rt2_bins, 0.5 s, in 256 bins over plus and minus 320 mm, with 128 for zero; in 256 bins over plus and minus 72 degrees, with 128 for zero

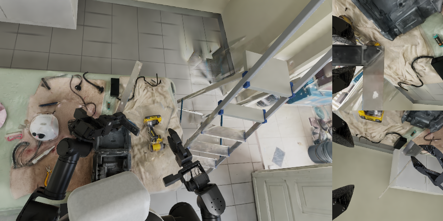R 358 -284 343, 90 31 -31, 26 21 94, 72. L 462 -84 213, 35 -66 -66, 67 -32 67, 40. Camera 144 5 1239, 33 -29 -90, -10 -96 27

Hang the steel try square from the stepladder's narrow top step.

0 135 140 121 88 113 153 117 136 99 146 141 171 147 255
